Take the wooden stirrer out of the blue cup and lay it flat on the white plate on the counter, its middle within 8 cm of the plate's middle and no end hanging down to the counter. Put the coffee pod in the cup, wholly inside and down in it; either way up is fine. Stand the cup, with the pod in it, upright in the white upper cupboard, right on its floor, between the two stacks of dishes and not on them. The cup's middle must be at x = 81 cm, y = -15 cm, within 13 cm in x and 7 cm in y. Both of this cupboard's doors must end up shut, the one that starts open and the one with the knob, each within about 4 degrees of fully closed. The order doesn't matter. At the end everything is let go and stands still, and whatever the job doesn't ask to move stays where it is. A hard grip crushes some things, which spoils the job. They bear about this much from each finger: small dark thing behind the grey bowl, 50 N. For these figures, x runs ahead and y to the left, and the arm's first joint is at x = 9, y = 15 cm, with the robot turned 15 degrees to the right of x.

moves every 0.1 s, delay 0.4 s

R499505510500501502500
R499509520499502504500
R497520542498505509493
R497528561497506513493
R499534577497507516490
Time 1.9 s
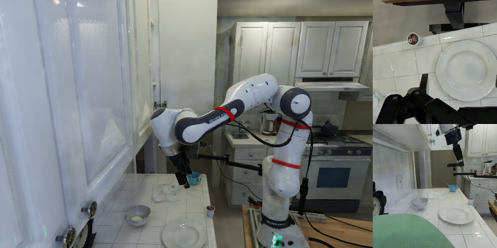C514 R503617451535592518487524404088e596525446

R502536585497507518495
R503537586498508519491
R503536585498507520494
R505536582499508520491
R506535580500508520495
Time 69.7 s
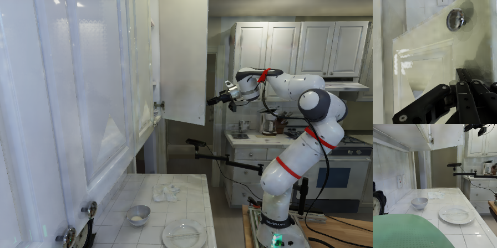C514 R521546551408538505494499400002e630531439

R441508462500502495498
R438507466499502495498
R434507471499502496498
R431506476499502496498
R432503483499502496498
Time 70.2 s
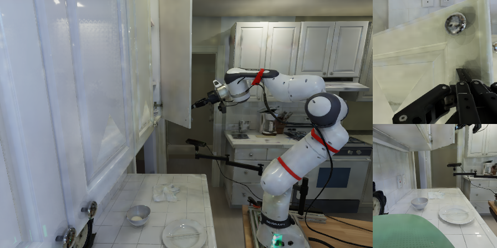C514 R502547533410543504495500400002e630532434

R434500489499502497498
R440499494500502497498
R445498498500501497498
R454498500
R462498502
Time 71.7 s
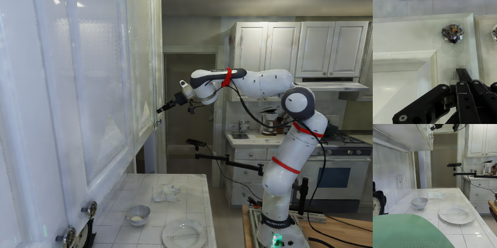C514 R460549518413550502497498400002e608525445

R497498500
hold
hold
hold
hold
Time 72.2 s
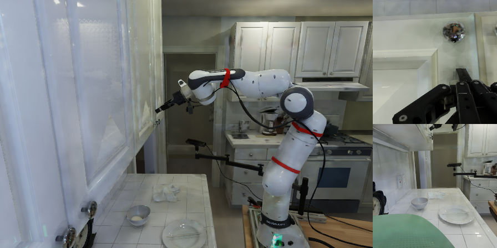C514 R458549518414551505494500400002e607525445

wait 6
R509499499500500501514
R519499498500500501509
R539500495500499501527
R559501492500499500519
R571504490499499500532
R577508486499498499523
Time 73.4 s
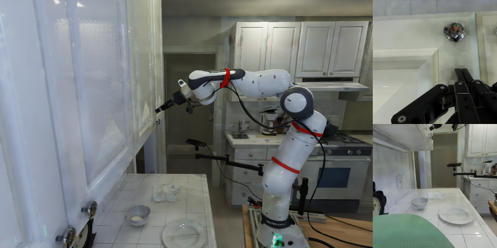C514 R459549519414550505494500400009e608525444

R567512484500497499519
R555514484500496498511
R539516485500496498500
R528517488500496498500
R521517490500496498500
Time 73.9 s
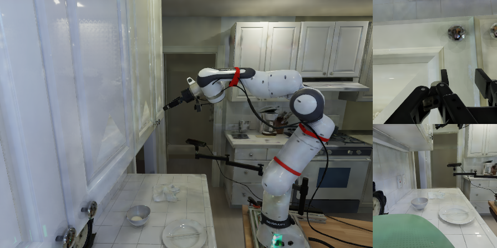C514 R471545520413549508491500400045e615527440

R518516492500496498500
R517515493500496498500
R517513493500496498500
R516511494500497499500
R513506495
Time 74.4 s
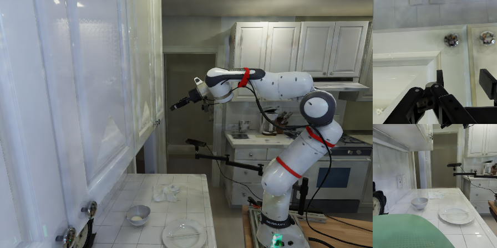C514 R479545518413549507491500400053e622529436

R508503496
R502500497
hold
R497499501
R496500502
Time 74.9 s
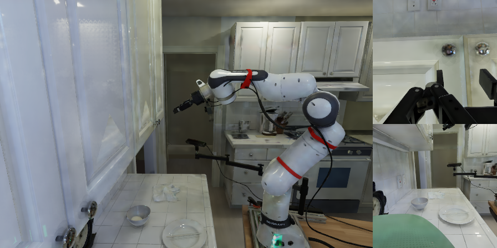C514 R483549517414550505494500400053e625530435

R496500502
R496500502
R496500502
R496499502
R497498501
R497497501
R497496501
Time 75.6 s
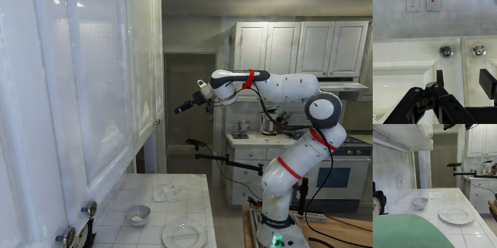C514 R484549516413550504495500400053e626531434

R498496501
R498497501
hold
hold
hold
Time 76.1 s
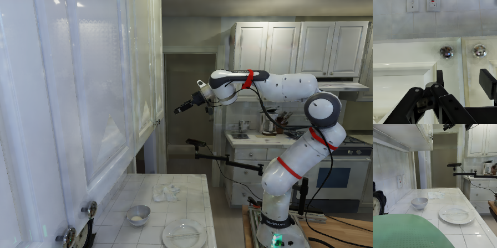C514 R484549517414550504495500400053e626530434

hold
hold
hold
hold
hold
